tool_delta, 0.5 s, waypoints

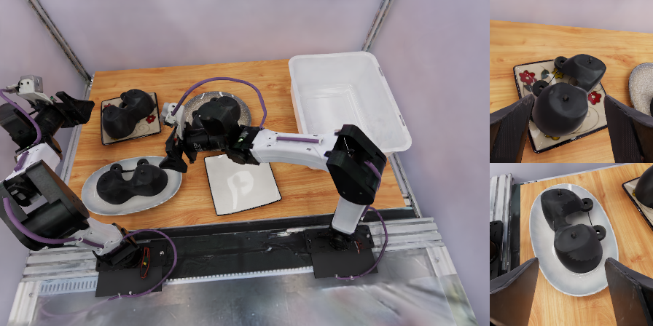R -216 635 370, -97 24 3, 5 9 99, 70. L -492 630 537, 16 15 98, 96 -26 -12, 69. Camera 847, -1 88 47, 100 1 0

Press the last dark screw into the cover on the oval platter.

R499501501500500501501 L500500500500500500501
